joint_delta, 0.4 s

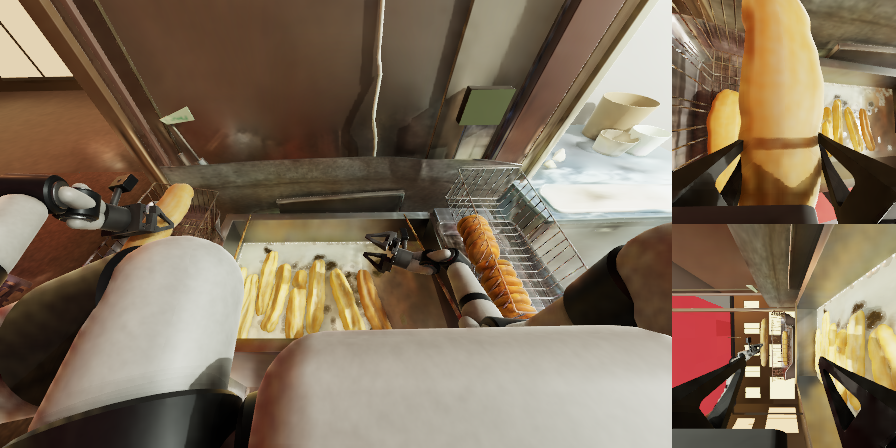R joints 0 4 8 -70 44 64 -53, 520 -35 245, 44 90 0, -1 1 -100, 90. L joints 0 76 16 -90 59 57 -32, 486 537 393, 51 -17 -84, 0 -98 20, 75. Torso joints 720. Base. Camera 63 63 841, 68 0 -73, -1 -100 -2

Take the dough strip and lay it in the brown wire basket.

R500500500500500500500501 L499515487522476477476498 B500500500
